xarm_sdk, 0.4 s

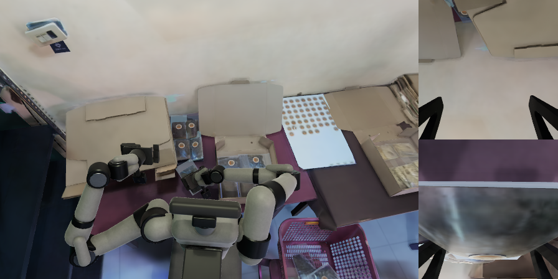R 311 93 68, 41 34 -85, -62 79 1, 84. L 281 252 415, 79 -3 -61, 0 100 -4, 89. Camera -181 -17 1263, 51 3 -86, 7 -100 1
right.set_servo_cartesian([311.0, 92.5, 68.1, 179.3, 32.0, -142.1])
right.set_gripper_position(789)
left.set_servo_cartesian([280.6, 252.1, 415.4, -176.3, 52.4, -177.2])
left.set_gripper_position(841)

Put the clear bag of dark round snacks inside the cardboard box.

right.set_servo_cartesian([320.8, 80.4, 89.2, 179.4, 32.6, -146.7])
right.set_gripper_position(757)
left.set_gripper_position(847)
